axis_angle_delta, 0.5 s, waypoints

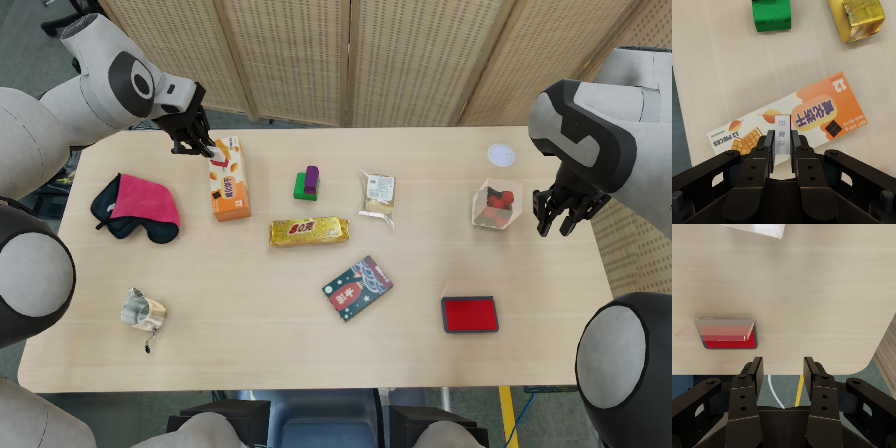R 441 -441 211, -46 -3 -88, 6 -100 0, 36. L 635 301 159, -4 -31 -95, -98 18 -2, 13. Camera 163 -15 879, 37 1 -93, 3 -100 0

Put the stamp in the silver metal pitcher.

right position: 0.0 0.0 0.0
left position: -17.0 5.4 1.8; rotation: 0.96 0.12 0.27 3.9; gripper: 0.0
